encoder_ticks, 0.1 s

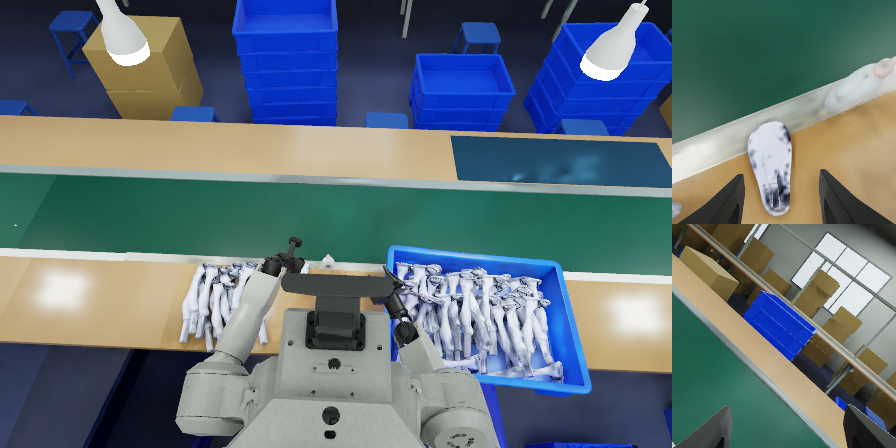R joints 26 -24 14 116 23 11 -3, 454 -128 311, 89 44 9, 30 -74 60, 61. L joints 2 21 -17 -92 17 51 11, 579 164 122, 52 -32 -79, -40 -91 10, 42. Camera -98 -6 1460, 54 2 -84, 4 -100 0
2340,1774,2202,3371,2304,2176,2013,61,2070,2284,1859,996,2239,2634,2178,42

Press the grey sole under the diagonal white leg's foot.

2340,1774,2202,3371,2304,2176,2013,62,2075,2345,1792,1024,2213,2578,2177,76
